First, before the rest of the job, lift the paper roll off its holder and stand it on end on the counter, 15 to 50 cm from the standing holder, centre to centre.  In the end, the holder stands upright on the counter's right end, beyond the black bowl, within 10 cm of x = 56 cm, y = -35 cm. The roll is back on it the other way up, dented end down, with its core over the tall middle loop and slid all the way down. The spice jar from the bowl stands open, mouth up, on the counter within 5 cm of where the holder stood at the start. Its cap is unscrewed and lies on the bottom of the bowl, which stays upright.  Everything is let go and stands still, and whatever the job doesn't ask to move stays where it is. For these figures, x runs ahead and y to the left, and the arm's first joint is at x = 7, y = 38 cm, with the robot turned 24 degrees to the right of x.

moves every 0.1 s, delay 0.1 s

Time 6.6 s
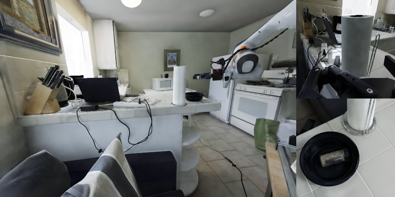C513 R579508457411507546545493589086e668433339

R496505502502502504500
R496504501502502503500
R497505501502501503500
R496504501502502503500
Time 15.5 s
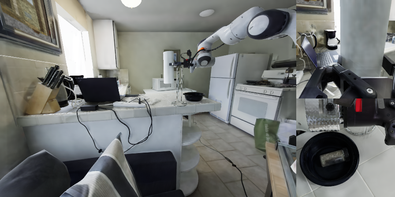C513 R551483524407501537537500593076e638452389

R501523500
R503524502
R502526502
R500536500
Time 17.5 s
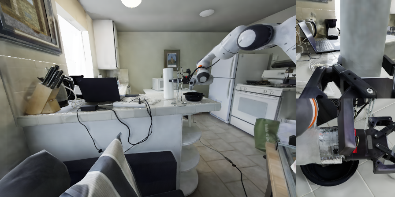C513 R551517524407501536536500593076e635461398

R501502501
R501502501
R501502501
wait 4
R501501501500500500514
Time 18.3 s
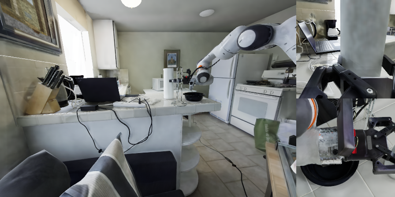C513 R551517524407500536536500593076e635462398

R501501500500500500511
R503501500500500500511
R504499498500500500507
R514495494
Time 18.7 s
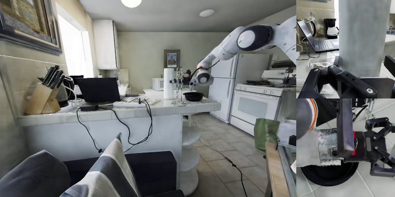C513 R552518524407501536536500593087e636461398

R523495489
R531493483
R532491480
R521492483
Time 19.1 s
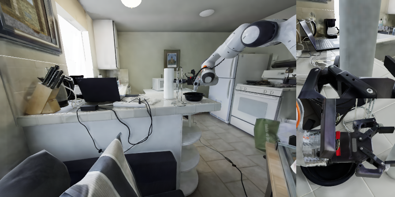C513 R561518521407501537537500593087e639457395

R515488479
R512484473500498501500
R514481470
R514480469
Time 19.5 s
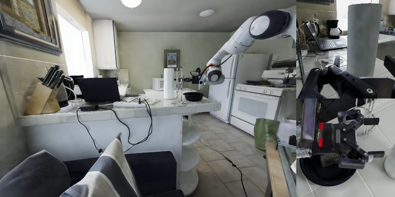C513 R568514512407500536536500593087e644451389

R510482469499498500500
R510480466
R508484477
R508485477500499501500
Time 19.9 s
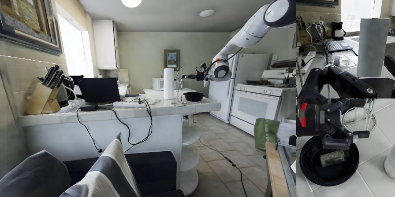C513 R572507501406500534534500594087e649443379

R507485473500498500500
R510478466500498500500
R509482476
R507486477499498501500
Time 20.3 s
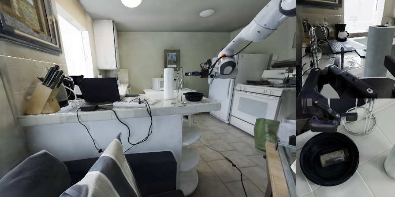C513 R575501491406500533533499594087e653438370

R506488473
R509480465500498501500
R508483475
R502491480499497500500
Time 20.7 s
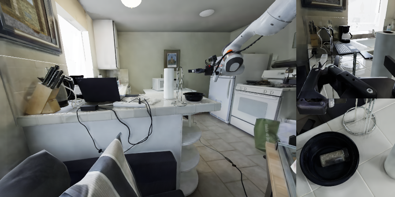C513 R578497482405500531531499595087e657435361

R497496481499496500500
R498493478500496501500
R501491480
R500494484499498500500
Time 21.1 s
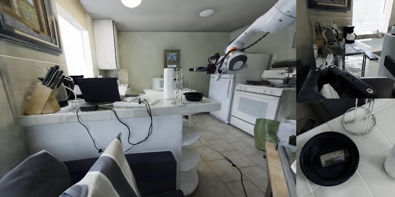C513 R577494475404500528528499596087e660434356

R499495489
R499495491
R498497491500498501500
R498498489
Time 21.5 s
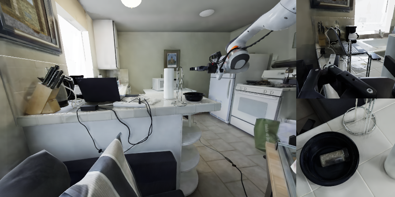C513 R577493471403501526526500597087e661433352

R498497490
R498497490499498501500
R498496492
R499497496
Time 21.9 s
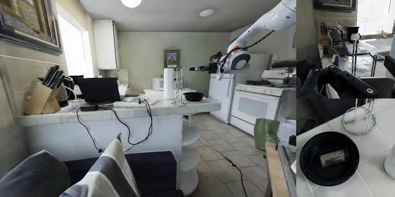C513 R576493467403500524524500597087e662433351

R500497498
R500497498
R500497498
R500497498
R501497498
R501498498
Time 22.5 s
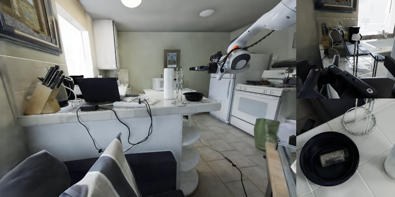C513 R576493467403500523523500597087e662433351

hold
hold
hold
hold
R494500501500500500460
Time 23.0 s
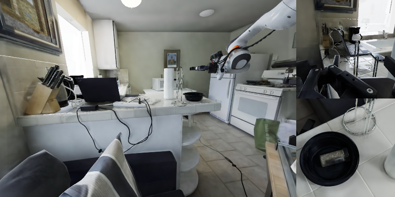C513 R576493466403500523523501597087e662433350

R488500502500500500460
R477500506500500500460
R473501508500501499465
R477502507500501499474
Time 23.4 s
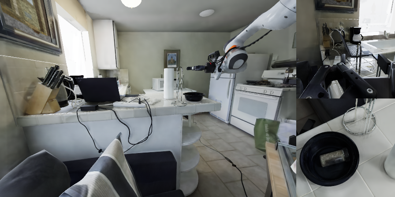C513 R570492467403500522522501597061e660433352

R483501506500501500483
R487500505501500501493
R487501506
R488501504
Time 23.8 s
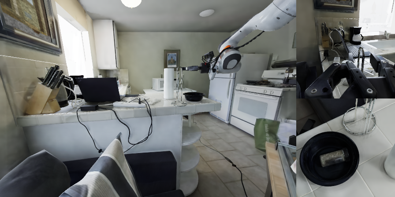C513 R564492468403500523523500597039e658434354

R492500504
R493500503
R492501504
R492501504
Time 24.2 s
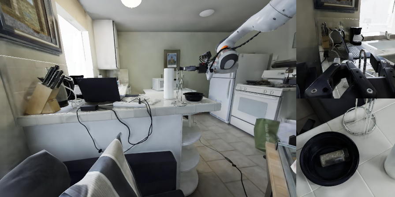C513 R560492469403500522522500597039e656434356

R491501503
R495501503
R498501502
R500501502
